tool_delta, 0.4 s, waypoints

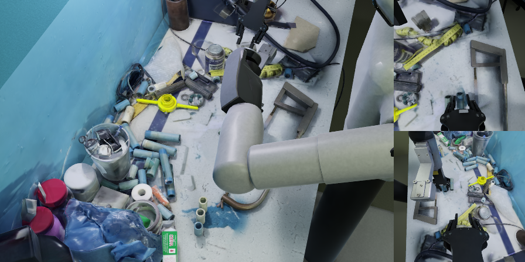R 140 938 1008, -33 79 -51, -84 0 55, 33. L 142 1059 821, 10 98 18, 88 -1 -48, 34. Camera 1090, 0 81 59, 100 0 0

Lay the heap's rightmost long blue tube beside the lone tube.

R500500500500500500501 L492483465507502477501
